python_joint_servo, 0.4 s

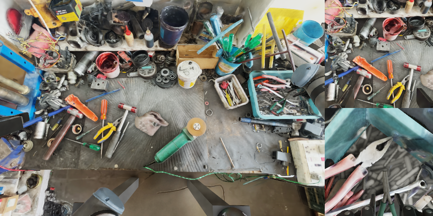R joints -108 -122 -89 -59 91 27, 589 -636 77, 2 1 -100, -72 -69 -2, 30. L joints -44 -53 -111 -86 69 42, 376 362 428, 49 -1 -87, 0 -100 1, 88. Camera 294 -10 795, 28 1 -96, 2 -100 -1
right.servo_j([-1.889, -2.121, -1.555, -1.025, 1.585, 0.478])
right.gripper.move(0.030)
left.servo_j([-0.770, -0.920, -1.935, -1.493, 1.204, 0.727])
left.gripper.move(0.088)

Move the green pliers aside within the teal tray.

right.servo_j([-1.888, -2.115, -1.562, -1.034, 1.570, 0.411])
